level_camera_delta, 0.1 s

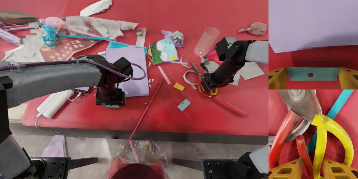R 344 548 276, 0 100 -2, 97 1 23, 22. L -100 543 198, -4 100 -5, 100 3 -1, 62. Camera 563, 0 90 44, 100 1 0

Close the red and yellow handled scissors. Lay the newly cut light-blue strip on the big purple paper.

R500500500500500500497 L503474505504501497497
